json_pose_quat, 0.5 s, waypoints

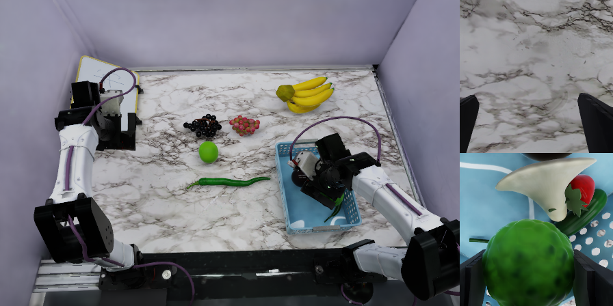R 210 -264 78, 24 4 -97, 80 -57 18, 68. L 333 355 173, 46 -2 -89, -3 -100 1, 89. Camera -145 47 964, 49 -2 -87, -3 -100 0
{"right": {"position": [0.210, -0.264, 0.078], "rotation": [0.038, 0.879, 0.460, 0.117], "gripper": 0.068}, "left": {"position": [0.333, 0.355, 0.173], "rotation": [0.007, 0.972, -0.013, 0.234], "gripper": 0.089}}

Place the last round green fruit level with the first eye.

{"right": {"position": [0.204, -0.266, 0.129], "rotation": [0.038, 0.880, 0.461, 0.107], "gripper": 0.027}}
